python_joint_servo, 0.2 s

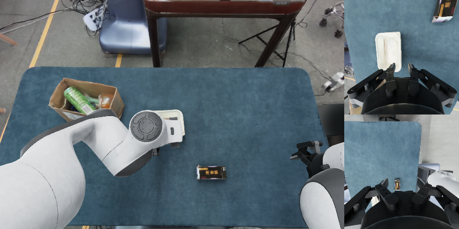R joints -6 -42 -11 -154 -8 112 32, 313 -358 321, 1 -1 -100, -100 -3 -1, 85. L joints -4 8 -20 -142 25 159 -7, 467 31 128, 21 2 -98, -97 -9 -22, 40. Camera 248 -31 867, 39 0 -92, 2 -100 0
right.servo_j([-0.112, -0.737, -0.195, -2.682, -0.146, 1.963, 0.553])
right.gripper.move(0.085)
left.servo_j([-0.071, 0.141, -0.354, -2.482, 0.439, 2.774, -0.122])
left.gripper.move(0.040)

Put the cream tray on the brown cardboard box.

left.servo_j([-0.103, 0.191, -0.324, -2.444, 0.525, 2.788, -0.210])
